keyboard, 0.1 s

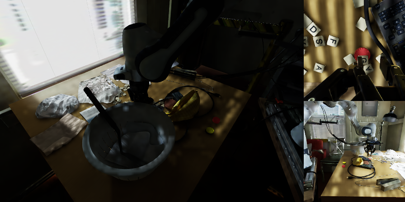R -46 472 498, 1 100 -2, 71 -3 -70, 33. Camera 520, 0 65 76, 100 0 0

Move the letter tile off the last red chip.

> x1
